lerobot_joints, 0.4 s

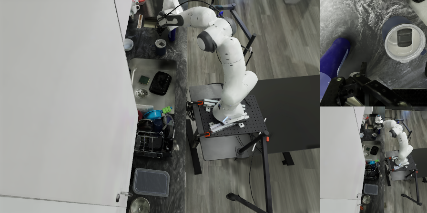R joints -54 36 -11 -87 10 131 -13, 342 -662 196, 8 -13 -99, 84 55 0, 87. Camera 528 568 1369, -6 -45 -89, -99 11 1
{"j1.pos": -53.7, "j2.pos": 36.0, "j3.pos": -11.5, "j4.pos": -87.5, "j5.pos": 9.5, "j6.pos": 131.4, "j7.pos": -13.2, "grip.pos": 100}

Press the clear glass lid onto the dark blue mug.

{"j1.pos": -53.8, "j2.pos": 36.7, "j3.pos": -11.5, "j4.pos": -86.4, "j5.pos": 9.6, "j6.pos": 131.0, "j7.pos": -13.1, "grip.pos": 100}
